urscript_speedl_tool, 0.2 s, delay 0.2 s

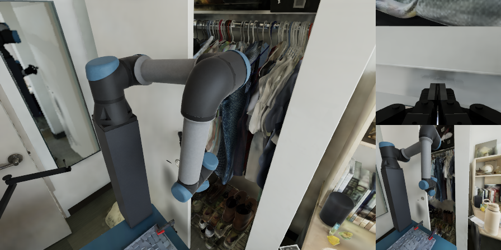R -37 561 821, -32 -32 89, -11 95 30, 1. Camera 996, 0 52 85, 100 0 0

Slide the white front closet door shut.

speedl(in_tool([0.029, -0.016, -0.049, -0.04, 0.05, -0.01]), a=5)
rq_move(254)
